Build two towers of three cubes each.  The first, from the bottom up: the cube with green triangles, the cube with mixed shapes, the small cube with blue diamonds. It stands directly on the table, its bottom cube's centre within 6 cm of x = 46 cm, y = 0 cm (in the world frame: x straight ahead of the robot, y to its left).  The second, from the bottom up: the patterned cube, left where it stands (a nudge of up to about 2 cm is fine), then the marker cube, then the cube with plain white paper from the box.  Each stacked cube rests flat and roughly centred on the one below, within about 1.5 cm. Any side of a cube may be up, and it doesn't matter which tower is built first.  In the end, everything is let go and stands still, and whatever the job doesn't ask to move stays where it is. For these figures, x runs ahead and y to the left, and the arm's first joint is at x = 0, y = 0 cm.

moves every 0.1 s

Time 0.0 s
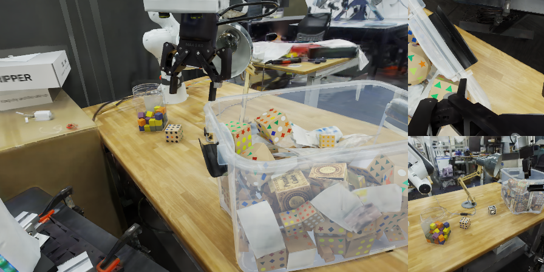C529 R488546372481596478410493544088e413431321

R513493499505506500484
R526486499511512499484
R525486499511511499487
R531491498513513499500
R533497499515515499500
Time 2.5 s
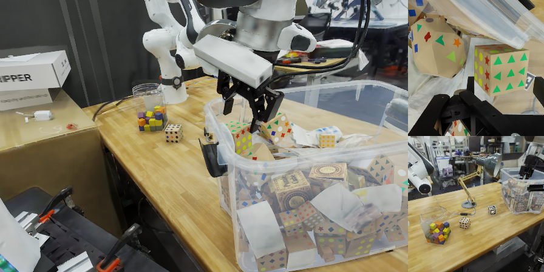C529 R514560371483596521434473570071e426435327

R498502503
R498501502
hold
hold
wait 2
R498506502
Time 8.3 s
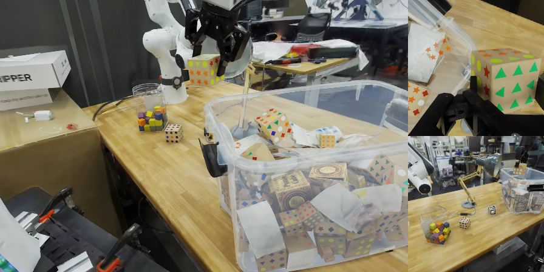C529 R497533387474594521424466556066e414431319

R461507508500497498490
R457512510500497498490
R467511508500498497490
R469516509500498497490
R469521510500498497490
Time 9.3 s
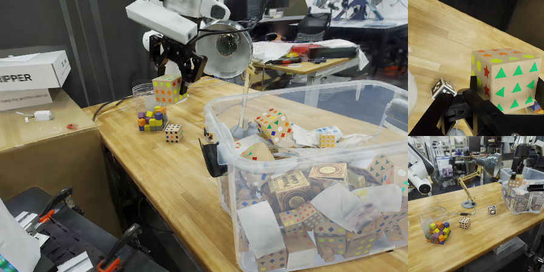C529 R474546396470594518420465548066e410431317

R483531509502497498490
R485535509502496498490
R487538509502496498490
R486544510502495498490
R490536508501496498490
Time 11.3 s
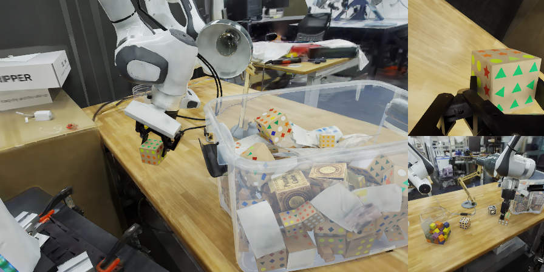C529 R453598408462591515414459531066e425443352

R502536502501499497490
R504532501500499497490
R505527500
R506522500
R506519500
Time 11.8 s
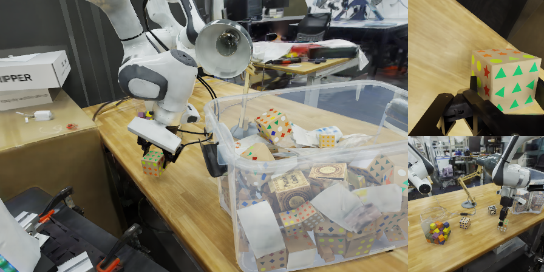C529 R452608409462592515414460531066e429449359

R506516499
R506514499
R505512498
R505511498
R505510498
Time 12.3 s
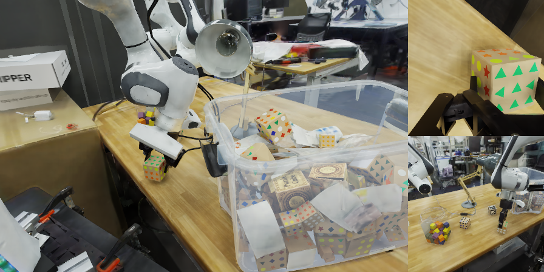C529 R452612409462592515414460531066e431452362

R505509498
R505508498
R505506497
R504504497
R504503497
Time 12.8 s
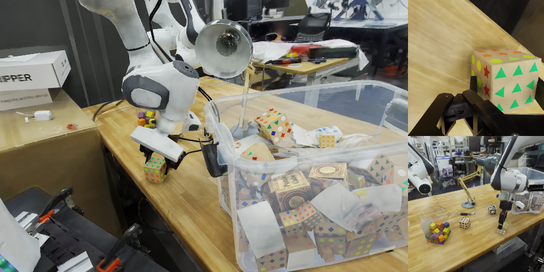C529 R452614410462591515414460531066e432454363

R504502497
R504502497
R503501497
R501501496
R500500497
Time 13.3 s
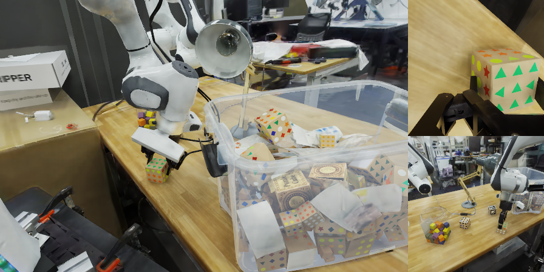C529 R454615409465592515413462530066e433454363

R499499497
R499499498
R499499499
hold
R499498500
R500498500
R500498500
R500498500
R500498500
R500498500
R500498500
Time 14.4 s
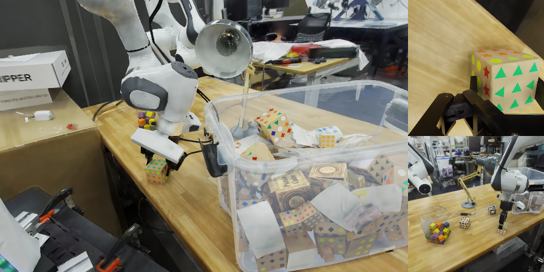C529 R453615409465592515413462530066e433454363

R500498500500500500522
R500498500500500500522
R499499500500500500522
R499500499500500500516
R499483499500500500507
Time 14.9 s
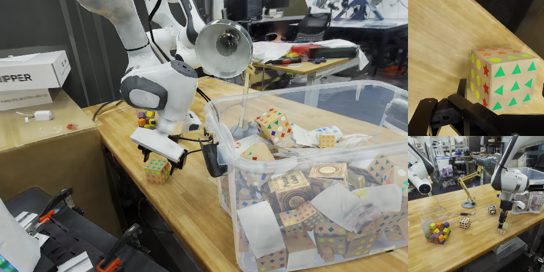C529 R453614409465592515413462530088e432452362

R499466499
R500450498
R500439495499499500500
R502432485497496495500
R503428477495493491500
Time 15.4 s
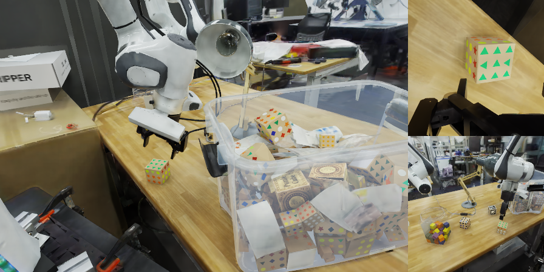C529 R457598408469594515410466526088e425443351

R505426471494491488500
R507425469495490486500
R515426469495490486500
R522428469495490485500
R532432472495490484490
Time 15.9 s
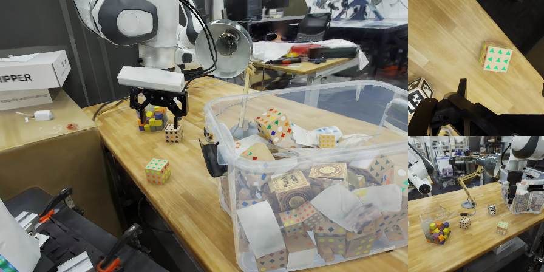C529 R464571400486599507402486512086e412432327

R540436474495489483490
R547441476494489483493
R552444477494490483500
R559448478493489482500
R564452479493489481500
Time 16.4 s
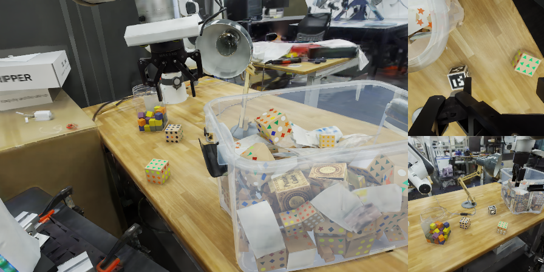C529 R481550392509600503400509496077e404430312

R561463479493489483500
R557472480493490486500
R555479481494491488500
R542486487495494491500
R544492487496493491500
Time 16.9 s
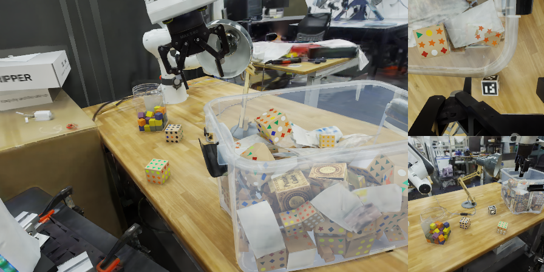C529 R498541385525597500404524485077e403430309

R547497486496493490500
R554500483496492488500
R545502486496494491500
R545506486496493491500
R548508486495492490500
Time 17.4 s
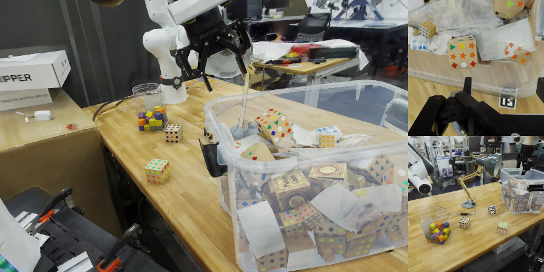C529 R511540380536593501409535477077e405430311

R551510485495492489500
R544510487495494491500
R537515492496496494500
R532518496497497497500
R529519499497498498500
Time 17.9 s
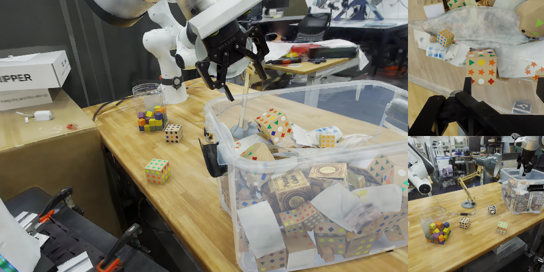C529 R520544376543590501414541471077e410431315

R528518499497498498500
R526516499497499498500
R525514499497499498500
R523512498497499498500
R522511498497499498500
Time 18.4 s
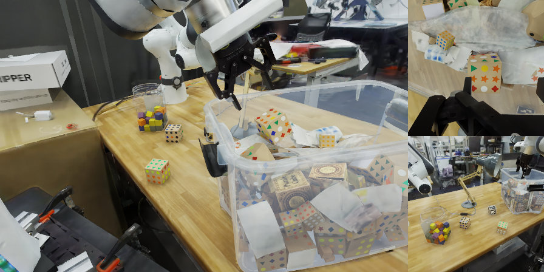C529 R524549376543590502414541470077e414431319

R522510498497499498500
R521510498497499498500
R520508499497499498500
R518506499497499498500
R516504499497499498500
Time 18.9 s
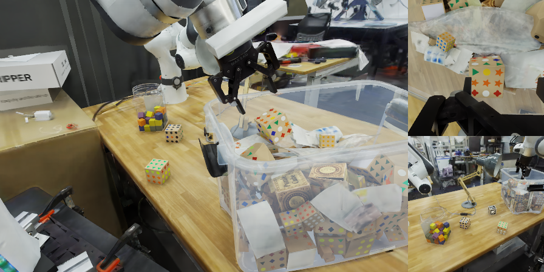C529 R526551375543590501414541470077e417432321

R515503499497499498500
R515502498498499498500
R515502498498500498500
R513503499
R509503500
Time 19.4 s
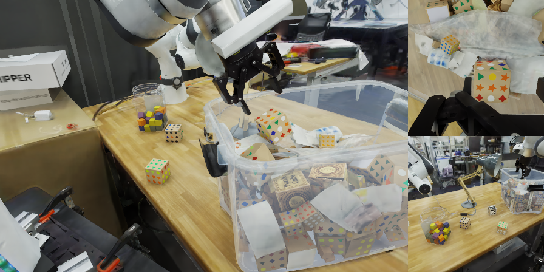C529 R529551375544590500415542468077e418432322

R504502501
hold
hold
R498499500
R498499500
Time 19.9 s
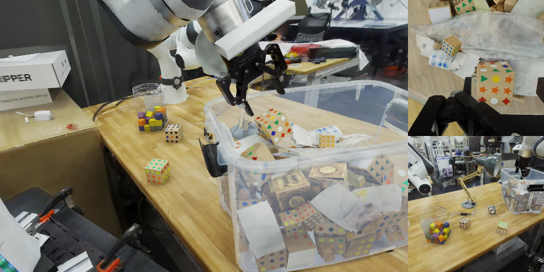C529 R530552375545589499415542469077e420433324

R498499500
R498499500
R498499500
R498499500
R498499500
R498499500
R505510498
R511520497500501500500
R512522496
R515527496499502500500
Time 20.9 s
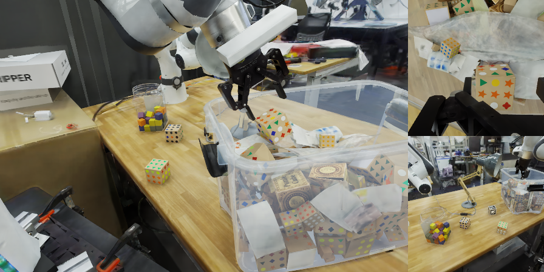C529 R531555374545589500415542470077e422434325

R517526498
R518523499
R515518500
R514515500
R513513500
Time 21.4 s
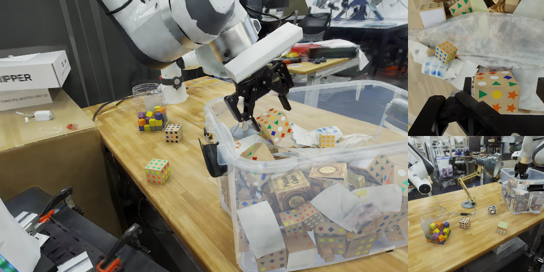C529 R534562374545590499414542470077e427436330

R512513500
R512513499
R512513499
R512513499
R510511499
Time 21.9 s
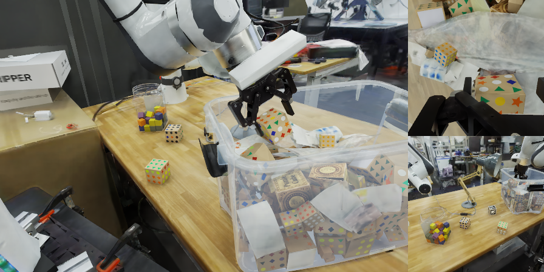C529 R536565374545589499414542470077e429437332

R509509499
R508507499
R507505499
R506504499
R506504499
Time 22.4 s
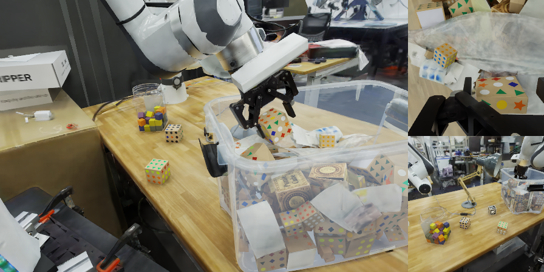C529 R537566374545589499414542470077e431438333

R505504500
R504503500
R502502500
hold
hold
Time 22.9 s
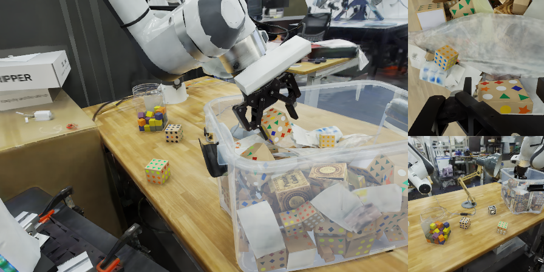C529 R538567374545589498414542470077e432439334

hold
hold
R499499500500500500460
R499499500500500500460
R499499500500500500460
R499499500500500500460
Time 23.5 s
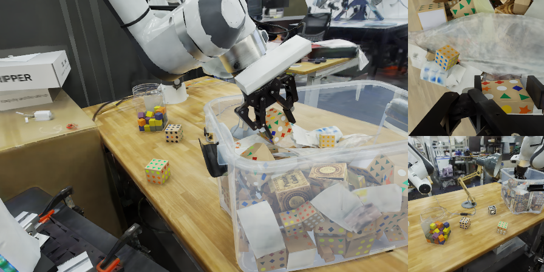C529 R538567374545589498415543470057e432439334

R498500500500500500460
R498500500500500500460
R498500500500500500460
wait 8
R499492493
R500485487
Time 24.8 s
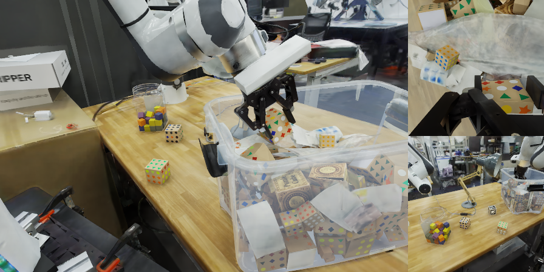C529 R538566374545589498415543471057e431438333

R501469485
R502455484
R496440481
R489430480499500502490
R468435478500503505490
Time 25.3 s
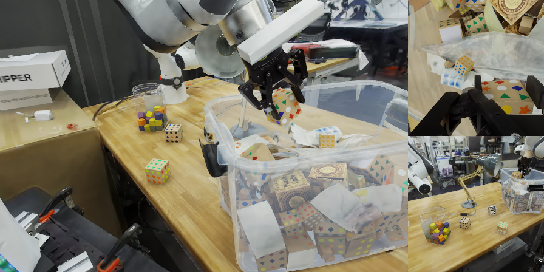C529 R540550368546589497414544473057e423434325

R450444476501505507490
R440459486502505508490
R439469496503505509490
R442475504503506509490
R457483506503505507490
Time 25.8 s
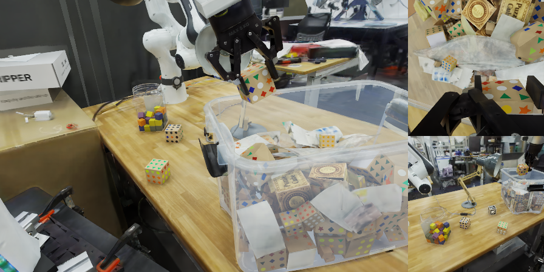C529 R522536364539592496409537480057e405431310

R460484511502505506490
R459484514502506506490
R455482517503507506490
R464484515503506505490
R462487515503506505490
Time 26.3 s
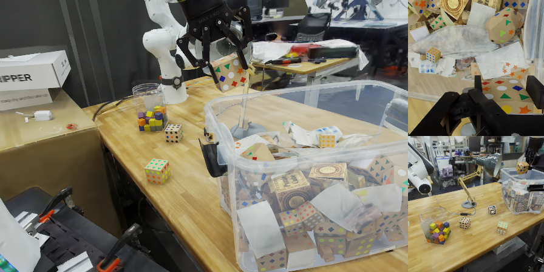C529 R509532369534594495406533488057e398431304

R459491516503506506490
R454494519503507507490
R463494516502505506490
R463500516502506506490
R462506517502507506490
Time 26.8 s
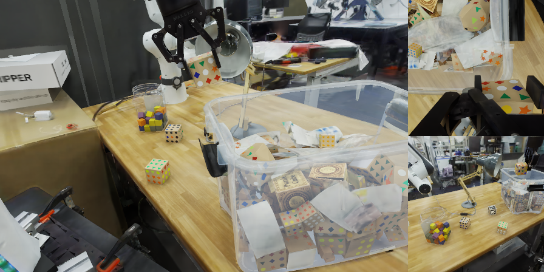C529 R496532375528596495404528495057e393432301

R458512519503508507490
R466509516502506506490
R468513515502506506490
R468518515502507506490
R465524517503508507490
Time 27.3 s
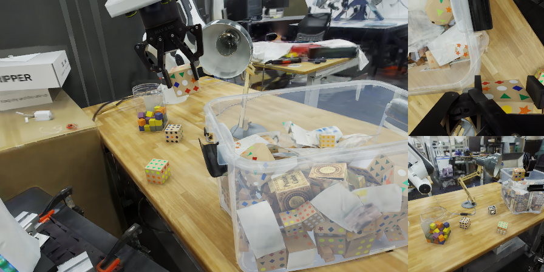C529 R484539379522598495402522504057e393432302

R473519516502506506490
R476523518503505505490
R478527520503506505490
R475533522504506506490
R480527519503505505490
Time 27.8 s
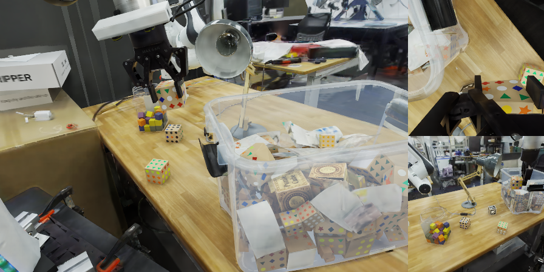C529 R474549383515599495402516511057e395431304

R480528519503505505490
R479530520503506505490
R476534522503507505490
R481527520503505504490
R480529520503505505490
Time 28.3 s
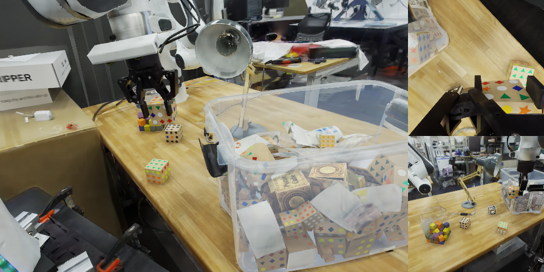C529 R466560387511599496402511518057e399430310

R479530521503506505490
R475535522503507506490
R480528519502506505490
R480530519502506505490
R479532520503506505490
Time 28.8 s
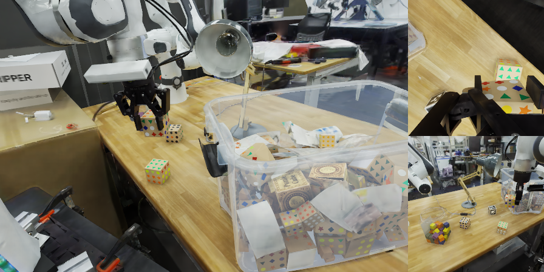C529 R458571392505600498403506525057e404430319

R476536522503507506490
R481529519502506505490
R486533516502504504490
R491537515502503503490
R492540514502503502490
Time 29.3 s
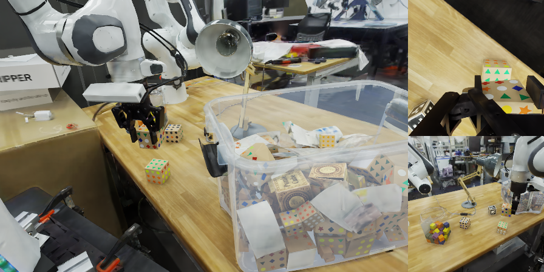C529 R452583395501600500404501529057e410432329

R494533511501503502490
R496530510
R498525510
R500522511
R500518512
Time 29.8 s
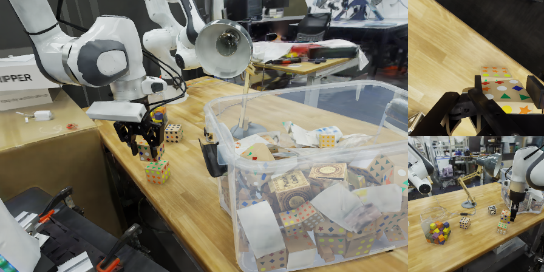C529 R451593395500600500405500531057e416435338

R501516512
R501514512
R501513512
R501512511
R500511511
